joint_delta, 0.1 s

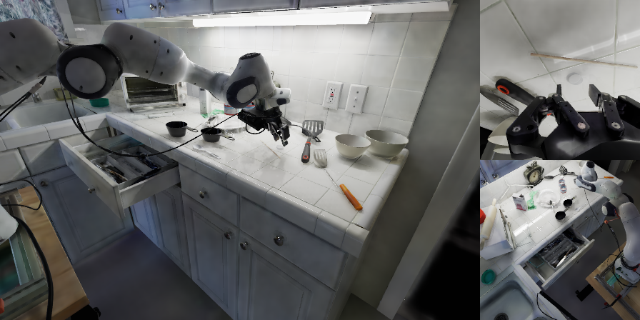R joints -18 67 -2 -46 2 140 0, 856 -298 248, 42 -15 -90, 33 94 -1, 48. Camera 127 -760 605, 65 60 -46, 69 -73 1

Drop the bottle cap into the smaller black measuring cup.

R501527498530499498505501
